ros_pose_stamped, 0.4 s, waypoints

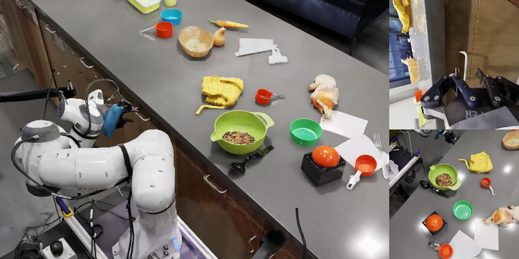R 279 572 -72, 85 -4 -53, -53 1 -85, 45. Camera -421 -673 1138, 47 56 -68, 77 -64 0
pose: {position: {x: 0.2792, y: 0.5721, z: -0.0722}, orientation: {x: -0.609, y: 0.629, z: -0.354, w: 0.330}}
gripper: {position: 0.0447}

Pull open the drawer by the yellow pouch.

pose: {position: {x: 0.3155, y: 0.5799, z: -0.0997}, orientation: {x: -0.612, y: 0.629, z: -0.346, w: 0.333}}
gripper: {position: 0.0440}
